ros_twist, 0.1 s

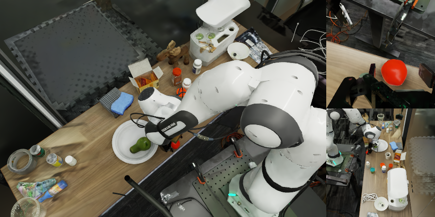R 320 164 39, -39 -18 -90, -46 89 2, 71. Camera 55 379 1046, 40 -23 -89, -50 -87 -1

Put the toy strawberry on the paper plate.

twist: {linear: {x: -0.007, y: -0.004, z: -0.025}, angular: {x: 0.00, y: 0.00, z: 0.00}}
gripper: {position: 0.071}
